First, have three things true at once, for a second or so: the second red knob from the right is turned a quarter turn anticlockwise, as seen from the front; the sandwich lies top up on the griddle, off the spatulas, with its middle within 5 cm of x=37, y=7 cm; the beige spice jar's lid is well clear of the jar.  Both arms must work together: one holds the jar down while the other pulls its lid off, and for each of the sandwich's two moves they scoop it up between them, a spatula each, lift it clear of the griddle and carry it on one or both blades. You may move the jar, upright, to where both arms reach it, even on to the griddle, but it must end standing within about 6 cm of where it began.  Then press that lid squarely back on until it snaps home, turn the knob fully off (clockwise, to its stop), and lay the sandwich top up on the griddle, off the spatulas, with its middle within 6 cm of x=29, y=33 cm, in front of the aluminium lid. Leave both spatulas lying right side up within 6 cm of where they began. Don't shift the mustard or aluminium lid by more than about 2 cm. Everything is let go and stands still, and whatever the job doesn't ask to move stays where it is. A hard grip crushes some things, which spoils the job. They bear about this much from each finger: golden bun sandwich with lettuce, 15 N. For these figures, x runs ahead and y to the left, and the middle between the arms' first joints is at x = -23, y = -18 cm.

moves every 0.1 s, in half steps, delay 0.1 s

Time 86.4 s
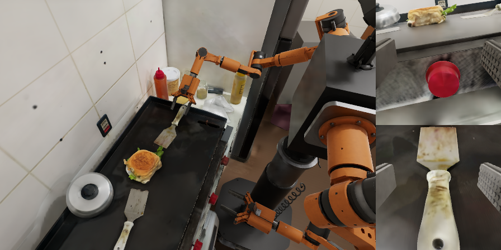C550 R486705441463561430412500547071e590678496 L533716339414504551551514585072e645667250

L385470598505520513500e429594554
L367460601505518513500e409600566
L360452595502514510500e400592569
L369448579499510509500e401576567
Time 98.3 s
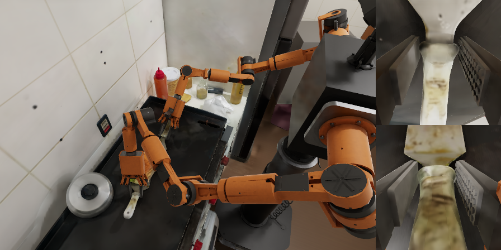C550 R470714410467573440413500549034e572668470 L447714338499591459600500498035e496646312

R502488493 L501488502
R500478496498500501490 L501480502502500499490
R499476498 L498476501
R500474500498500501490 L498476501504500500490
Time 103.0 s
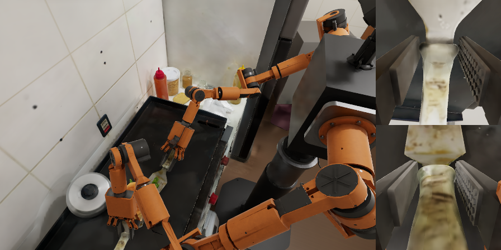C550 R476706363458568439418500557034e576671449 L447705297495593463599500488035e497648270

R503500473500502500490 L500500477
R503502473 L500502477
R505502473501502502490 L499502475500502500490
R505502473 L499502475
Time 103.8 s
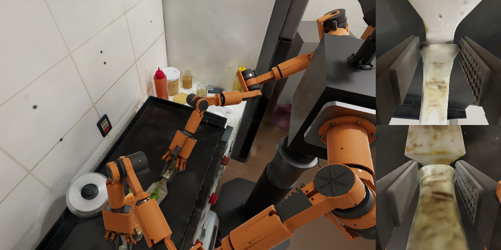C550 R477708353456567440419500559034e576670445 L446706287494593463599500485035e499648262

R501522491 L499522492
R500526496 L500524496
R501526497 L499524498
R502522499 L500520500
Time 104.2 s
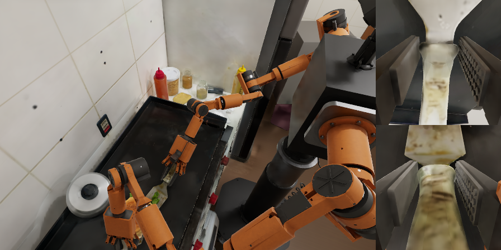C550 R477712351456567440419500559034e577671444 L446710285494593463599500484035e501649260

R500522500 L500514500502500499490
R500520500e497502510 L500512494
R500516500e496500512 L498512490
R501510502 L497506482
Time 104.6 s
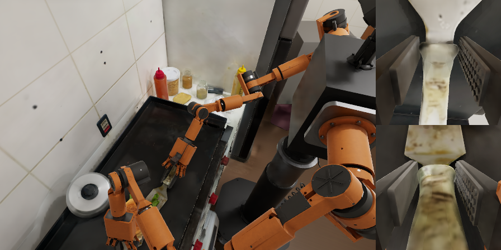C550 R477715350456566439419500559034e577671444 L446713285494593464599500484035e502650259

L495502476
L494500472
L497500474
L497500474
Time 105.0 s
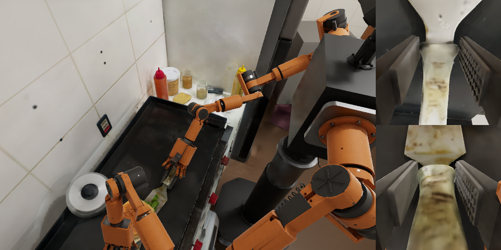C550 R477715350456565439419500559034e577671444 L445714280494593465599501484035e503650256

L497500474
R501496508504502499490 L497496475496500500490
R502492516507502495490 L495490476490500502490
R502490523507500495490e479482518 L495486476486500503490
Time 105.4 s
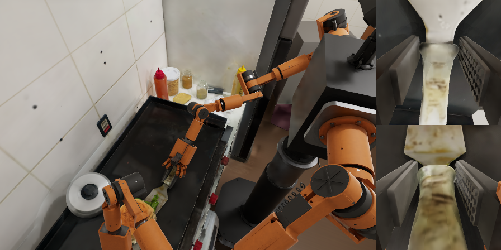C550 R478716351457568441419500559034e576670445 L444713274493592462599500484035e503649253

R501488525509500495490e480482520 L496486478484500504490
R499490520507500495490 L496490478488500502490
R500492511 L497492474492500501490
R500496506 L497496474
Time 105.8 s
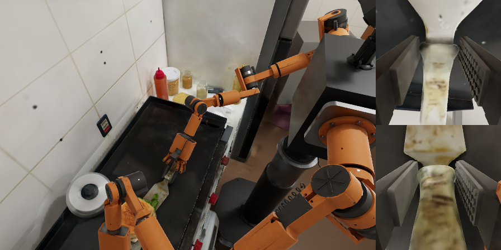C550 R478714356459572444419500559034e573668448 L443711270492588454599501484035e503648253

R500500504 L494500472
L494500472
R501500502 L497500474
L497500475
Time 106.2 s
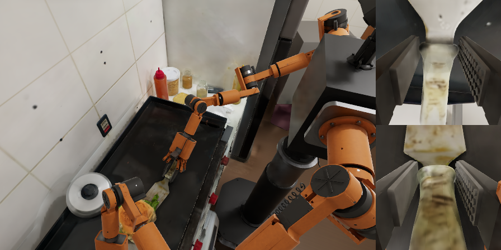C550 R478714357459573445419500559034e573668448 L443710264492588452599500484035e504646250

R501498502 L497500474
R501498504 L496500472
R501500504 L497500474
R503500507 L495502474504500499490
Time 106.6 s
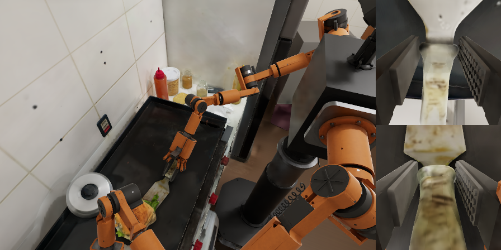C550 R478714357459573445419500559034e573669449 L441709258491587452599501484035e505644247

R505498509 L495504474
R506498511 L497504474504500500490
R506498511 L497506475
R503500507 L498502484
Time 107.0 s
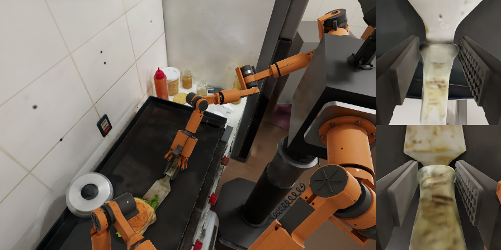C550 R480714360459573445419500559034e574670451 L440710253492589455599501484035e507643243

R503498507 L500502487504500499490
R505498507 L498502484
R505500507 L497502482502500499490
R505496507 L496500484504500499490
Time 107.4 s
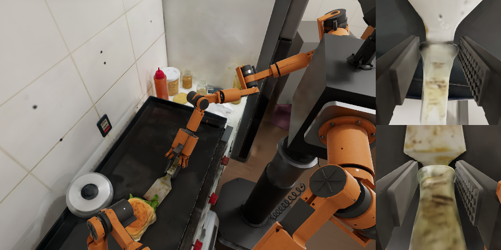C550 R480714361459573445419500559034e574671453 L440710249492590457599501484035e508642240

R505494507 L497498486504498500490
R505494507498500501490 L498496488504500500490
R504494505 L498498490
R505488507495500504490 L498490488506500498490
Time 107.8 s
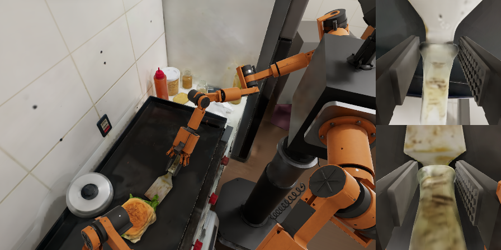C550 R482713363459572444419500559034e576673455 L439710246492591459599501484035e509640237

R506480511492500507490 L497482486510500498490
R509482512493500505490 L497480486508498499490
R508480510493500505490 L499482485508498499490
R504488505 L499490492
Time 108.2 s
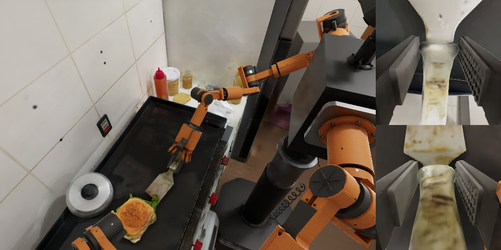C550 R483709365456568441419500559034e578675458 L439708244494593465599500484035e510638235

L499496496
hold
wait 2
R506500515497500499490e509508512
R525504557492498496490e531530537
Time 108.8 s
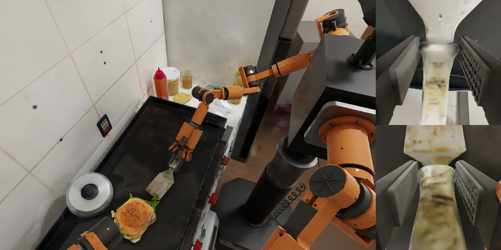C550 R484708366456567440419500559034e580678461 L439706242494594466599500485035e511636234

R552510611487496494490e566556569
R577516655488498496490e598570591
R600518682492498501490e624570603
R620520690499496503490e639558602
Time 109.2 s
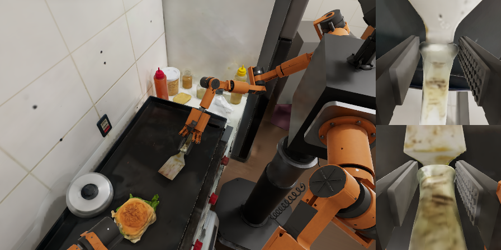C550 R500709396459561433417505555034e599689477 L439706242494594466599500485035e511636234

R627520673504494505490e636540590
R610516634507494506490e614522571
R571508580505498502490e572508544
R528504530e525502516
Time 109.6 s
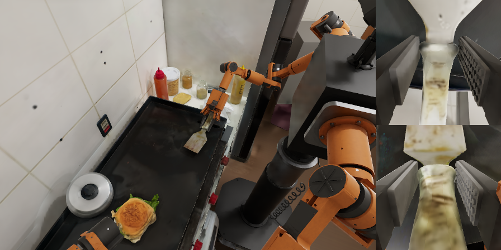C550 R521712423460562433415501552034e621696492 L439706242494594466599500485035e511636234

R506502504
hold
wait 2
L502498512502500499490e498498501
L507492547509498501490e493490503
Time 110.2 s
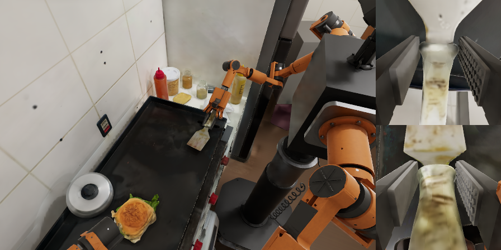C550 R523712426459563433415501552034e624696494 L439706243495594466599500485035e510636234

L515482586515494501490e488482507
L528470614519492499490e481474511
L545460631522492496490e479466512
L564454636521492492490e479460512
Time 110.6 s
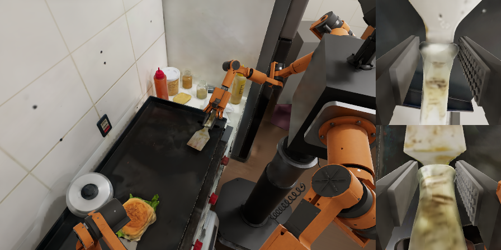C550 R523712426460563433415501552034e624696494 L444702263496597478600502491035e508632236

L578450629517490489490e479458512
L589450612514492486490e481458511
L591452590511494485490e486462507
L585458567506494487490e489466506
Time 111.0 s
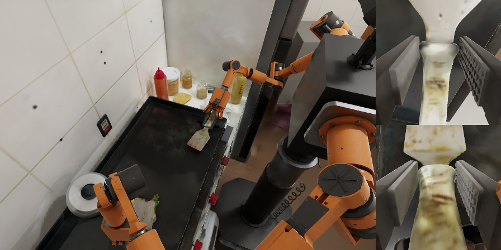C550 R523712426460563433415501552034e624696494 L464691292507599492600493499035e503623238

L569468542503496490490e491474505
L543482522502500493490e496484501
L514494508e498494501
hold
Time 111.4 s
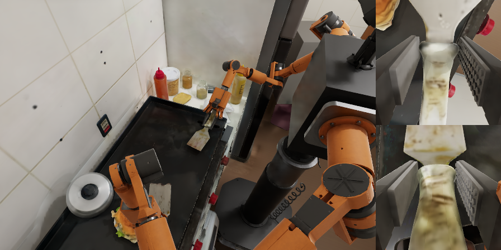C550 R523712426460563433415501552034e624696494 L474686298513599494599487500035e502619239

hold
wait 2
L500500500500498500490e500502500
L502504506498494501490e498508505
L505508513496492501490e494516513
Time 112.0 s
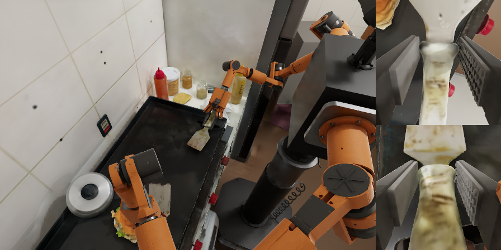C550 R523712426460563433415501552034e624696494 L474686299513599494599487502035e501619240

L506512521496488501490e492526520
L506516528496484501490e491536527
L510518533496482501490e490542531
L511522536496478501490e491548538
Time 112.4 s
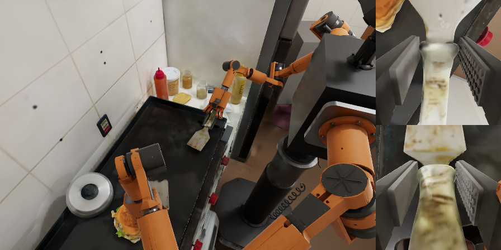C550 R523712426460563433415501552034e624696494 L475688303512599492599489513035e499625245

L513524540496474501490e493554543
L519524544496470501490e495560549
L522526547496466501490e498564552
L523528549496464501490e502568557
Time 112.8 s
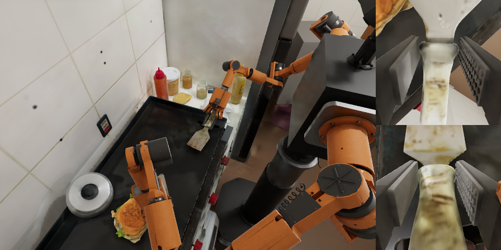C550 R523712426460563433415501552034e624696494 L478693312512599491593491536035e498637254

L525528550496462501490e507570559
L530528551496460501490e512570560
L533528548496458501490e519570561
L536526546497456499490e525570561
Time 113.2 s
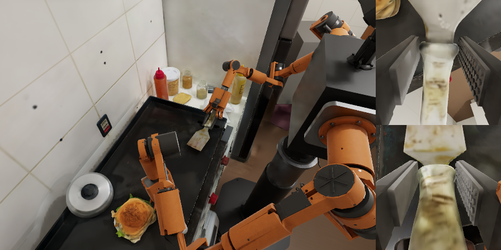C550 R523712426460563433415501552034e624696494 L483699323513599492577495563035e500651267

L538526545497456497490e529568560
L541524540497454497490e533564558
L541522536497454497490e536560555
L540522534496456495490e537556554
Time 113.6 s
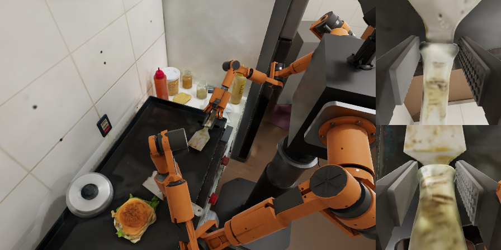C550 R523712426460563433415501552034e624696494 L491704332517598495549496587035e506665280

L542520531496458495490e539550552
L540518528496460495490e539544547
L538516522495464493490e538538544
L535512519495468493490e534532539
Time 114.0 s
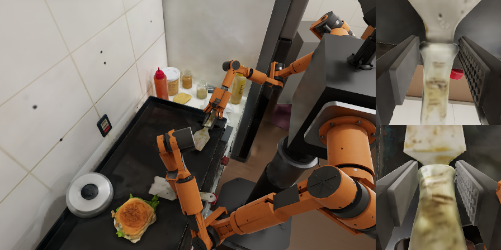C550 R523712426460563433415501552034e624696494 L501709338523597498515499599035e515676291

L529510515496472495490e531526531
L525510510496478495490e526520524
L518506508498484494490e519514516
L510502505499490498490e510508509
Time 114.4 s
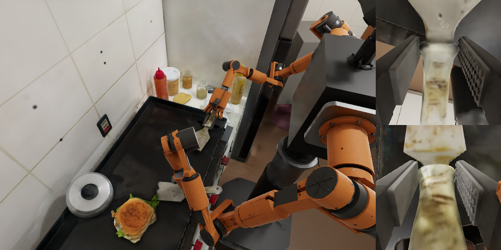C550 R523712426460563433415501552034e624696494 L506711341526597499499501600035e519681296

L504502500e505504502
hold
hold
hold
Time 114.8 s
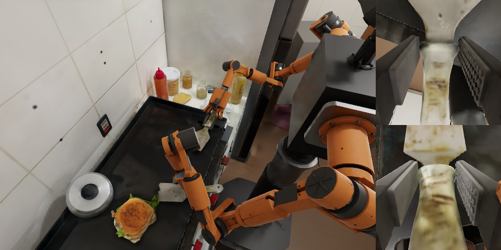C550 R523712426460563433415501552034e624696494 L507711341526596500496501600035e521682297

hold
R500512500 L500512500
R500522500 L501522502
R501526502498500501490 L502526499499500503490
R501526502 L499526498e503504473
R502524499 L500524500e499500475
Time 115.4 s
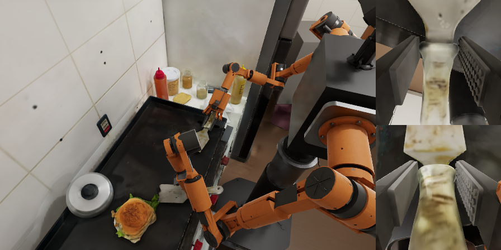C550 R523716425459562433415500552034e626697493 L507715341525597499496502600035e522683296

R500518500 L501520497
R500510500500500500517 L501510497500500500515
R500502500498500501517 L500502500500500500515
R500500500500500500516 L500500500500500500514
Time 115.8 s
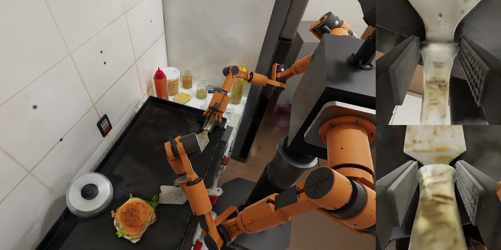C550 R523719425459561432415500552044e627698493 L507718341525597499497502600044e522683292

R500502500500500500506 L500500500500500500506
hold
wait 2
R504490505 L500490500
R506482511 L500482500
